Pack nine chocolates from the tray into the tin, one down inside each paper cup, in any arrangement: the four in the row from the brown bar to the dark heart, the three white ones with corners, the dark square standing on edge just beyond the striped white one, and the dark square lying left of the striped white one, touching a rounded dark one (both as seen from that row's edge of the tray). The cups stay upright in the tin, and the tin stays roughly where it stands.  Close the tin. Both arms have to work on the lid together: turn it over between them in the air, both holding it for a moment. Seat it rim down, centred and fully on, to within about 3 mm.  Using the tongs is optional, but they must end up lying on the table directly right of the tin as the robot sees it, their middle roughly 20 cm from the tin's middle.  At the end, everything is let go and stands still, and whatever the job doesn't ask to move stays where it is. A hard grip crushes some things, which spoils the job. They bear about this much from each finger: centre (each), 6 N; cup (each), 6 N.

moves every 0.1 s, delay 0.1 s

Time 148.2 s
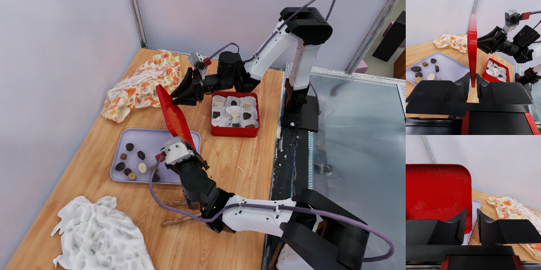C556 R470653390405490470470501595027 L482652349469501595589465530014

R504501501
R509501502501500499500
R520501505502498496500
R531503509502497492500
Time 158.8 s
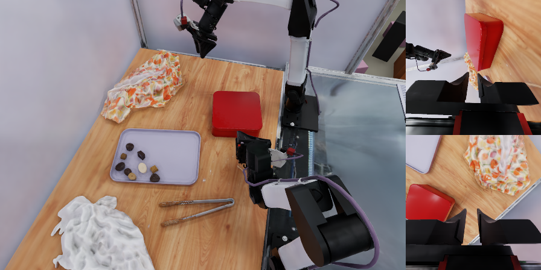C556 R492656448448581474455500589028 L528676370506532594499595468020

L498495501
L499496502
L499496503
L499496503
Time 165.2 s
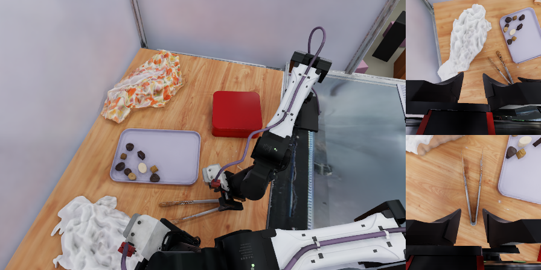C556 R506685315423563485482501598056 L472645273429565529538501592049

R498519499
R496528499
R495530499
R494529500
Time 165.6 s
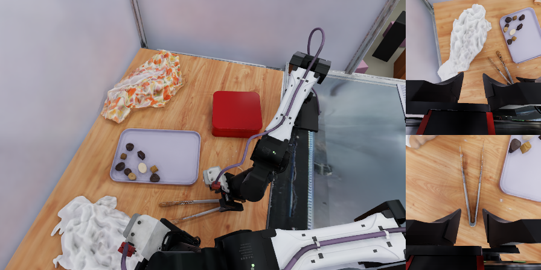C556 R507691316424564485481501598056 L472645273429565529538501592049

R494518499499499501500
R493508498
R493500496
R494498497
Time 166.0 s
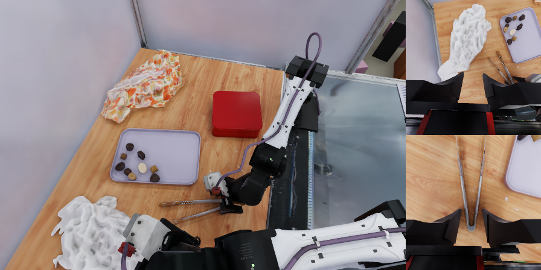C556 R507698316425564485480500598056 L472645273429565529538501592049

R494499499
R495500500
R495500500
R495500500
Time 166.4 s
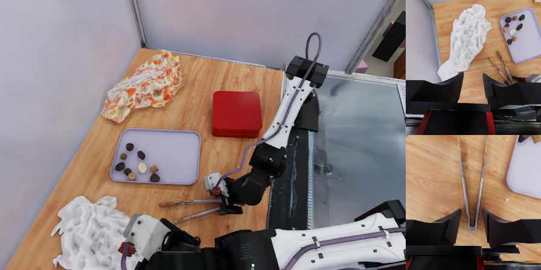C556 R507698316425564484480501598056 L472645273429565529538501592049

R496500501500501500460
R497500501500501500460
R498500500500500500460
R499499499500500500476
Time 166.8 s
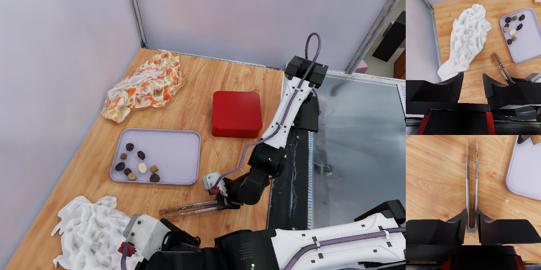C556 R506698316424563484480501598025 L472645273429565529538501592049

R500500499500500500476
R499499499500500500476
R500497501
R501494502501500499490
R502479503
R502463504502500498490
R500444507
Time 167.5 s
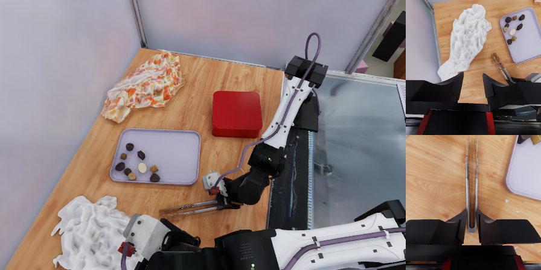C556 R506698316425564484480501598025 L472645273429565529538501592049

R498426510499500499490
R486414529496500502490
R475407547493501504490
R465423575493501505490
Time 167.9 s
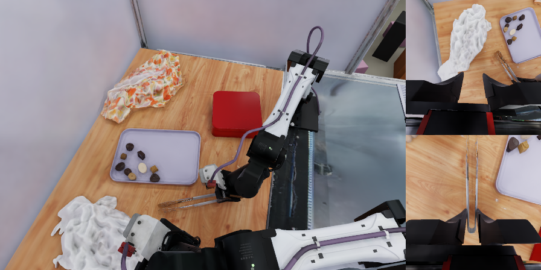C556 R504686320427567486480499598025 L472645273429565529538501592049

R463447597495502505490
R473475607499500503490
R479485601499498503490
R489484590497496505490
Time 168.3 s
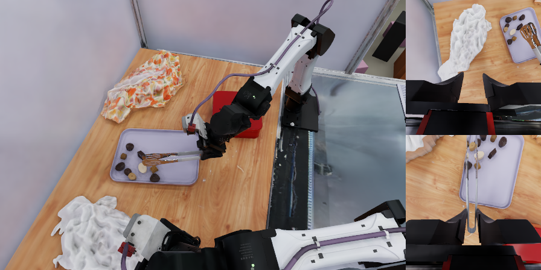C556 R493674353427567491488500599025 L472645273429565529538501592049

R494478584496495507490
R502474580495495508490
R507474577496495509490
R518478573496495508490
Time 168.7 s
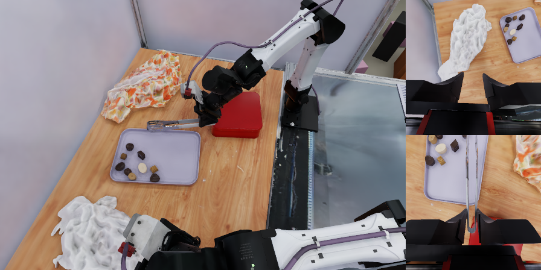C556 R492675386428569494492501600025 L472645273429565529538501593049

R527482570497494507490
R539484567497494507490
R548487565498494506490
R562491560498493504490
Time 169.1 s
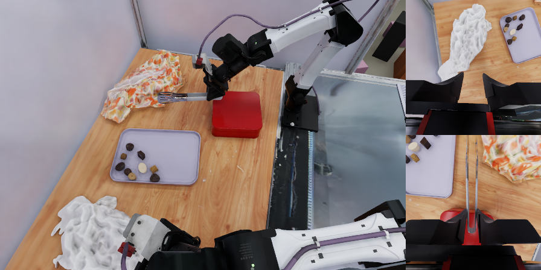C556 R501673414426567496497503600025 L472645273429565529538501593049

R570494555498492502490
R579495549498491502490
R585496543498490503490
R585504533498489504490
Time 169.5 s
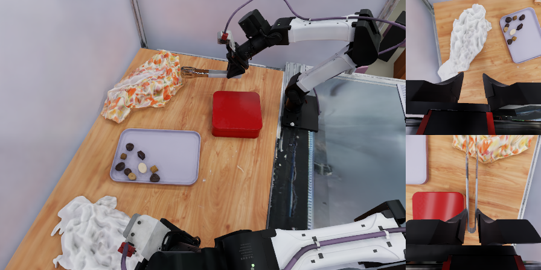C556 R522670440425566503506502600025 L472645273429565529538501593049

R582512524498487504490
R561528512500484505490
R541538507504483506490
R515539498506482508490
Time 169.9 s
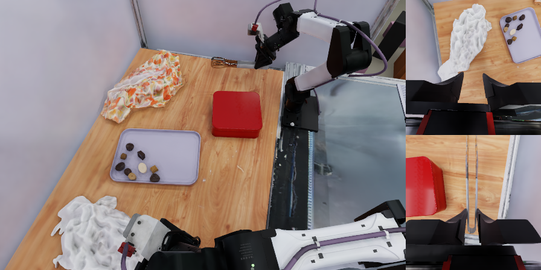C556 R551678457428569506512504599025 L472645273429565529538501593049

R500539491506485509490
R491525490504489509490
R489512493503492509490
R488499496503495509490
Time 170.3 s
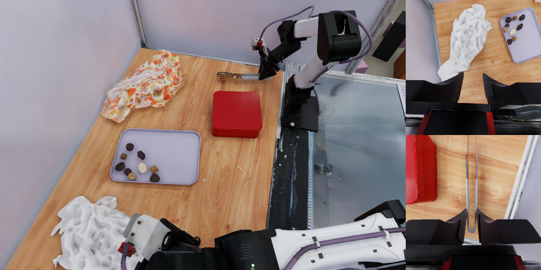C556 R556691456428569499501503600025 L472645273429565529538501593049

R488495496501496509490
R489494493499497508490
R489494491498498508490
R489494491498498508490
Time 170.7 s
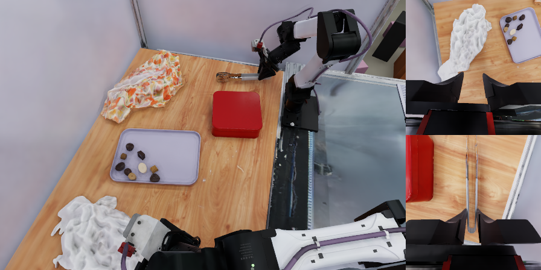C556 R555692457427569499499499600025 L472645273429565529538501593049

R489494491498498508490
R490494491498498507490
R493494494498499506490
R495495496499499504490
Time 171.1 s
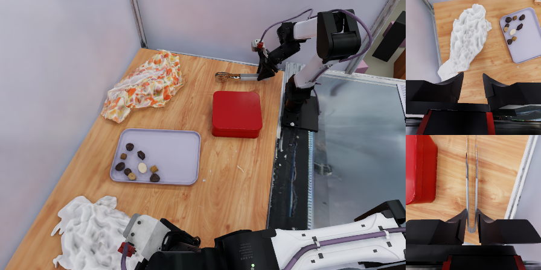C556 R554692456424566498498501600025 L472645273429565529538501593049

R497497497
R499499497
R501500497
R501501498
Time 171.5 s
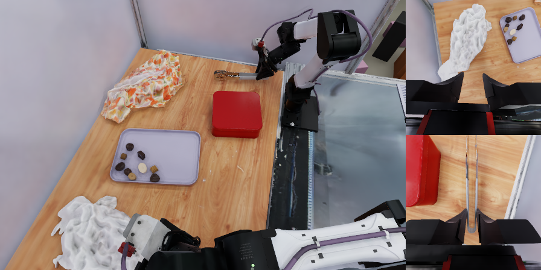C556 R553691456422563498497500600025 L472645273429565529538501593049

R501501498
hold
hold
hold
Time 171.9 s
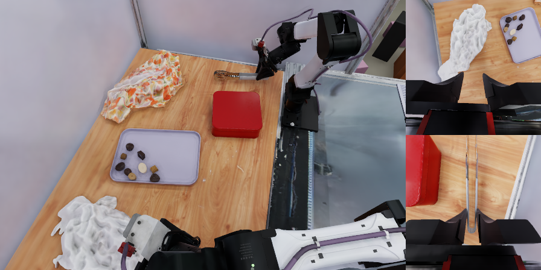C556 R553691456422563498497501600025 L472645273429565529538501593049

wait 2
R501503502
R501506503501500499490
R501512503
R501518503
R501520504
R500519507
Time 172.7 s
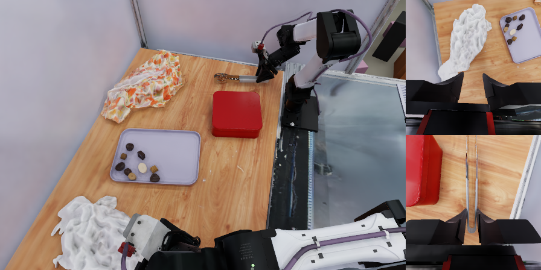C556 R553694454422563496497503600025 L472645273429565529538501593049

R500513508503501500490
R500509508503501500490
R500505508503500500490
R500503507
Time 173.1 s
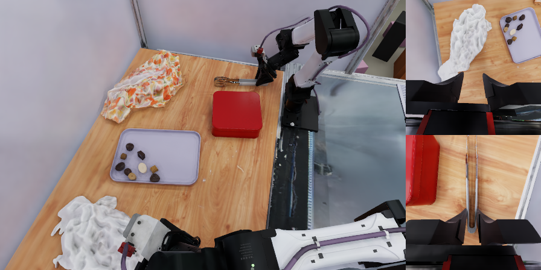C556 R553697453422563496497503600025 L472645273429565529538501593049

R500503506
R501503506
R501503506502501499532
R501503505502501499532
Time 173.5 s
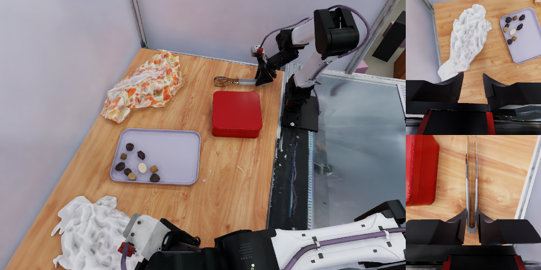C556 R553697454422562496497503600026 L472645273429565529538501593049

R502503504501501498529
R502503502
R503503499
R503502499
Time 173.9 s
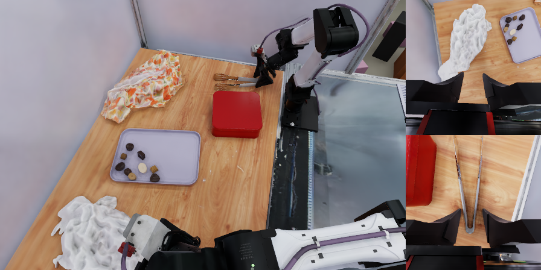C556 R552698455422562497497501600056 L472645273429565529538501593049

R502501499
R502498497
R501496495497500499500
R501483493496500499500
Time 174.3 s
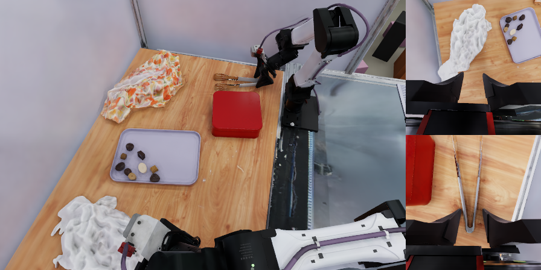C556 R553698455423563498497501600056 L472645273429565529538501593049

R501470492496500500500
R500451495
R500439498
R500436496
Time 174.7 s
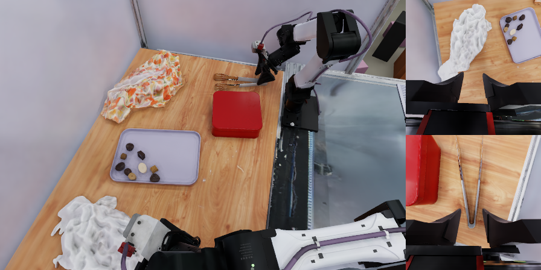C556 R553691455423564498497501600056 L472645273429565529538501593049

R500437492496500500500
R500445490495500500500
R500452490496500500500
R501466492497500500500
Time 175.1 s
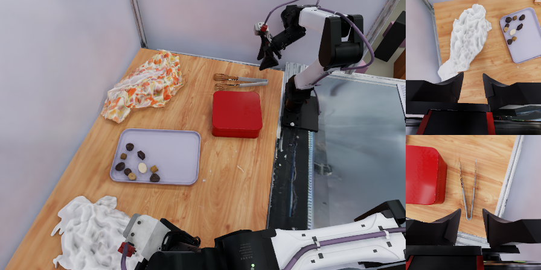C556 R553673457423563499497499600056 L472645273429565529538501593049

R501477493
R501486494
R500489496
R500491498
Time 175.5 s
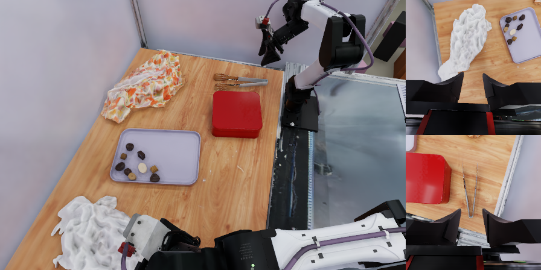C556 R553668456423564497497501600056 L472645273429565529538501593049

R499491499
R500491500
R499491500
R500492500
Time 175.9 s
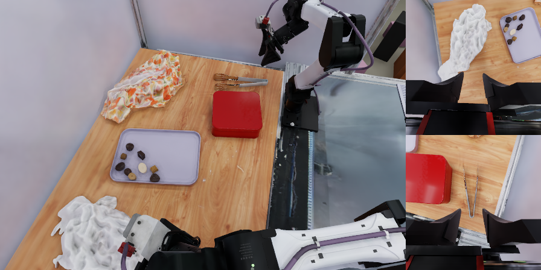C556 R553667455423564497497502600056 L472645273429565529538501593049

R499495499
R500497499
hold
hold
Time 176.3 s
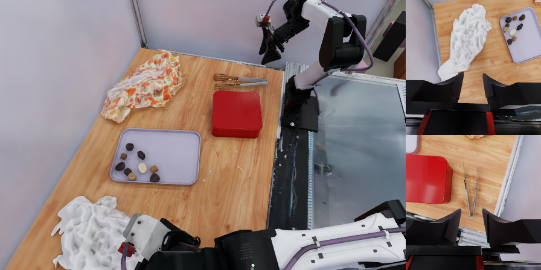C556 R553666455423564497497502600056 L472645273429565529538501593049

hold
hold
hold
hold
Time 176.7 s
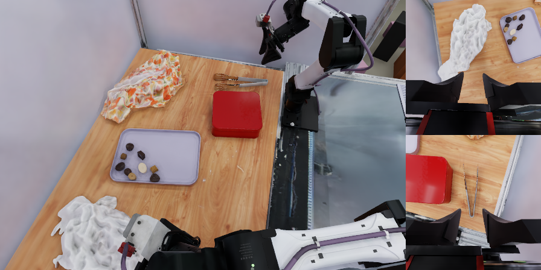C556 R553666455423564497497502600056 L472645273429565529538501593049

hold
hold
hold
hold
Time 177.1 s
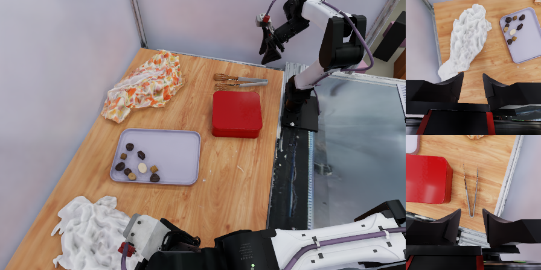C556 R553666455423564497497502600056 L472645273429565529538501593049

hold
hold
hold
hold
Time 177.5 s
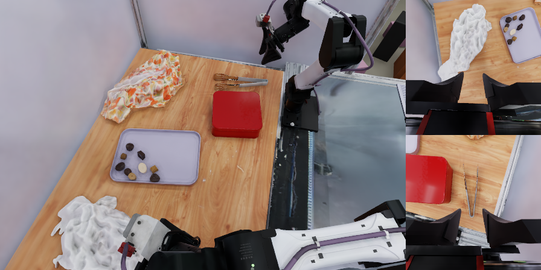C556 R553666455423564497497502600056 L472645273429565529538501593049

done
